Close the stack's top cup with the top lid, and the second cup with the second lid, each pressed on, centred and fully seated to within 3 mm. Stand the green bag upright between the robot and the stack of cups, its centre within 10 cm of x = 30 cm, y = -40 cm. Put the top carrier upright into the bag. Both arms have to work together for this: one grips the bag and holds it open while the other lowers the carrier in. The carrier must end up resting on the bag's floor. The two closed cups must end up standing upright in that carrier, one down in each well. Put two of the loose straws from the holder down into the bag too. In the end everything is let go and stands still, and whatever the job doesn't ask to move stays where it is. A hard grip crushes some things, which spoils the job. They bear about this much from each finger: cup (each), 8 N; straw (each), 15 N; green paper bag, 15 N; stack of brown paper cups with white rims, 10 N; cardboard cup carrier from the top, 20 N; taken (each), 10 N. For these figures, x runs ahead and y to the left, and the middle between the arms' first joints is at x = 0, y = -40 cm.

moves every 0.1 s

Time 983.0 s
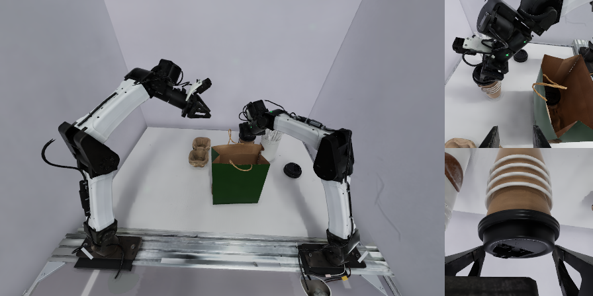C542 R540624421487572568402502480077 L494581382586551509510500401031

R502441488508499502500
R503440485507499502500
R503442482507498501500
R503441477506495501500
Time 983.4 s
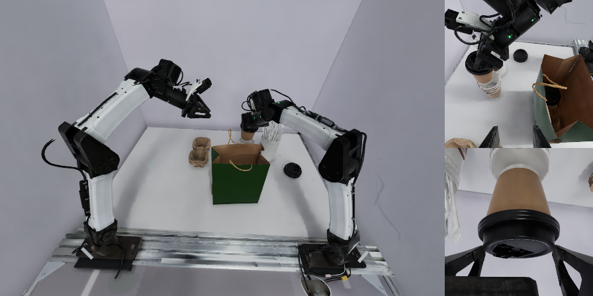C542 R541609420486566574402500481077 L494581382586551509510500401031

R503442472506492500500
R501443464505485500500
R498445458504478501500
R494448453503471501500
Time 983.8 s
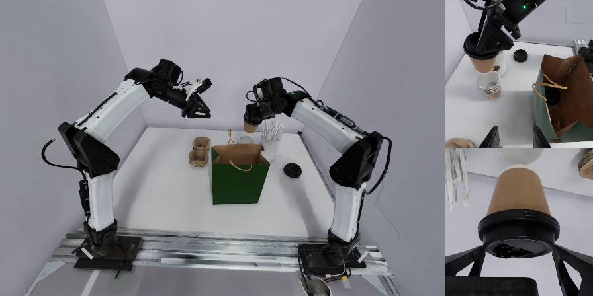C542 R542593413478560576404501472077 L494581382586551509510500401031

R493453451501468501500
R493460451500467501500
R494463453499466500500
R494464451500466500500
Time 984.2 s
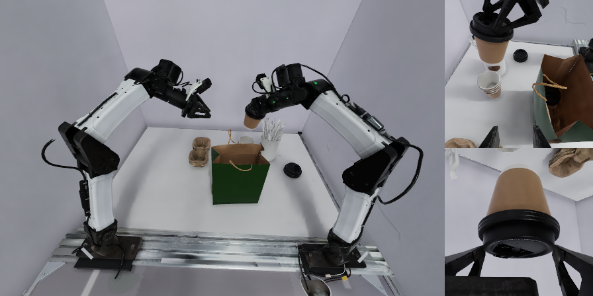C542 R541581404460558571413501451077 L494581382586551509510500401031

R493463447500465500500
R492469441500465499500
R492473437500466498500
R494484447499472498500
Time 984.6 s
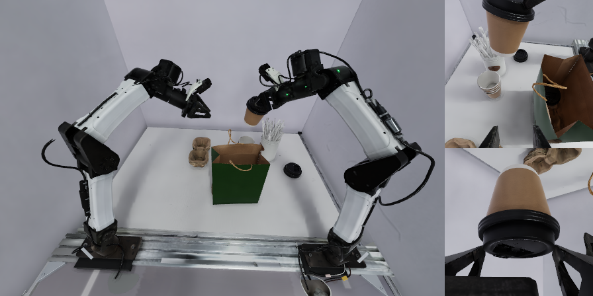C542 R540569393441556558431504427077 L494581382586551509510500401031

R494490445498474497500
R495493443498474496500
R495496447498477496500
R496495443499476496500
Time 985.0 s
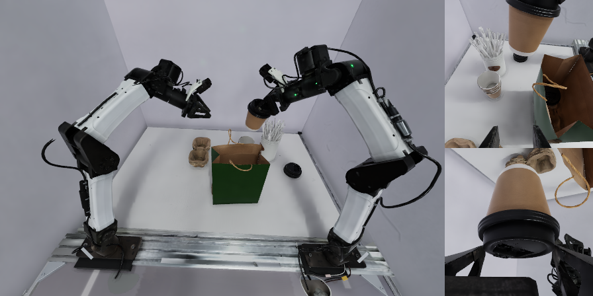C542 R540567384435559547445507416077 L494581382586551509510500401031

R495496438500475495500
R493497438500476495500
R492498435500475495500
R493499435500475495500
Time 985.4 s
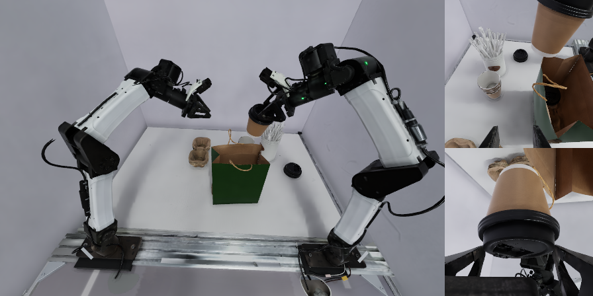C542 R538566371431562537462512408077 L494581382586551509510500401031

R494500440499477495500
R486503442499475497500
R477504445499473498500
R478504455498477499500
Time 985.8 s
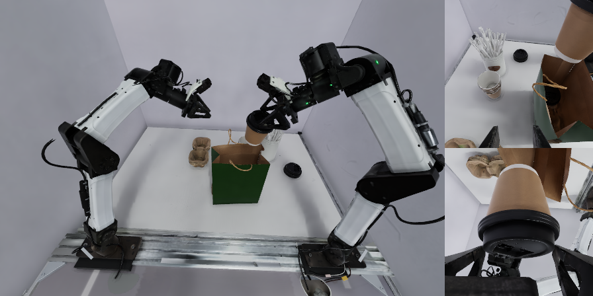C542 R533565358428564526480516403077 L494581382586551509510500401031

R473505466497479502500
R471505478496483504500
R467508485495484505500
R471508489495487504500
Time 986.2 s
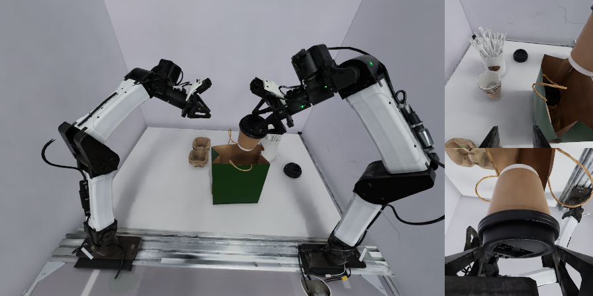C542 R528566354425564518491517402077 L494581382586551509510500401031

R473506492496488505500
R477503492497489505500
R477500491497489506500
R477501490497489505500
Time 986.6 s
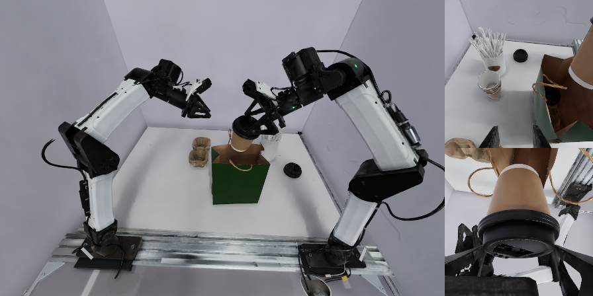C542 R522567354422562513496516401077 L494581382586551509510500401031

R478502490497490505500
R480502490497490504500
R482502490497491504500
R482503490496491504500
